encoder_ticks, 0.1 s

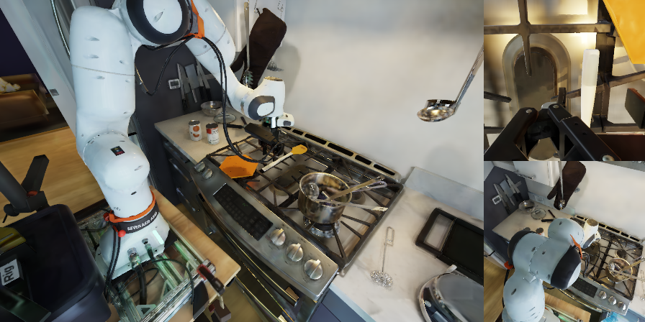R joints 0 17 -10 -126 6 146 -6, 561 -96 112, 5 0 -100, 14 99 0, 63. Camera -70 -517 630, 59 56 -59, 68 -73 -1
2049,2236,1938,614,2120,3709,1976,63

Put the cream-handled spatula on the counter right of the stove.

2046,2268,1944,615,2131,3739,1974,40
